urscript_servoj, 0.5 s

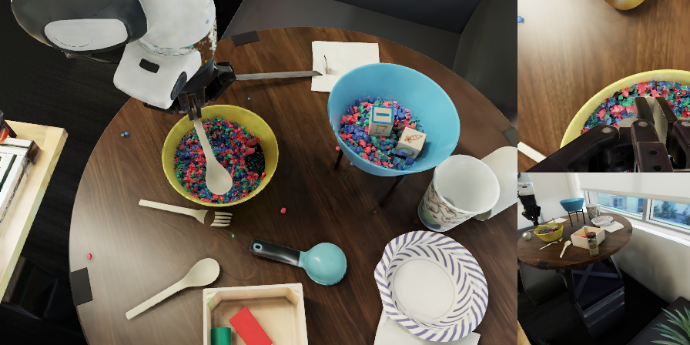R joints 10 -3 16 -131 10 128 79, 444 252 105, -6 12 -99, 86 51 1, 9. Camera 606 -112 668, -8 44 -89, 98 17 0
servoj([0.1830, -0.0512, 0.2813, -2.2811, 0.1706, 2.2302, 1.3875])
rq_move(229)

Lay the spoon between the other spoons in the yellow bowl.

servoj([0.1827, 0.0125, 0.2791, -2.2909, 0.1578, 2.2968, 1.3816])
rq_move(255)
